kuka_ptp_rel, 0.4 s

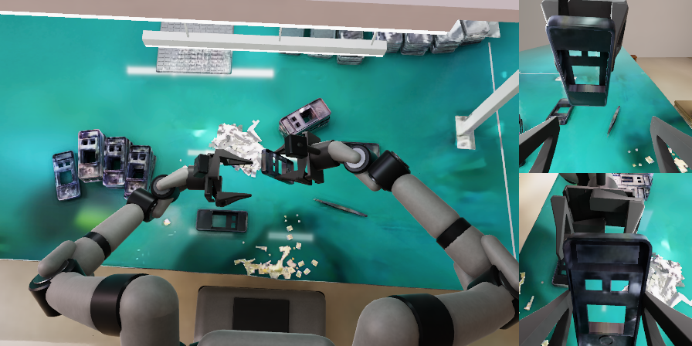R joints -33 56 -46 -115 27 10 -54, 409 -9 198, -7 83 -55, 99 11 3, 54. L joints -20 51 -52 -87 50 -39 -64, 385 62 157, 3 -100 7, -100 -3 -1, 75. Camera 76 19 1169, 31 1 -95, 7 -100 1

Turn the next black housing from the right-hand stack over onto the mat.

R: PTP_REL {A1 2.33, A2 1.45, A3 0.47, A4 -1.62, A5 3.50, A6 -2.33, A7 2.36}
R: GRIP(46.9)
L: PTP_REL {A1 2.06, A2 -2.82, A3 1.82, A4 1.94, A5 2.83, A6 -1.59, A7 -3.41}
L: GRIP(75.7)
